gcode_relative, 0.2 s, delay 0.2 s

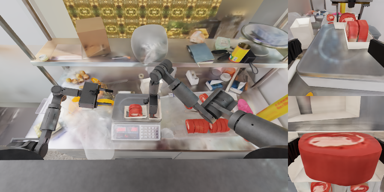R 474 -53 138, 0 1 -100, 100 -3 0, 96. L 522 215 194, 4 -95 -31, -100 -4 0, 96. Base. Camera 62 1 851, 58 0 -81, -1 -100 0

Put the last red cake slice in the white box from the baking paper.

T1 G91 G1 X-0.9 Y-1.2 Z11.5 A-0.2 B0.2 C0.1 S96.0
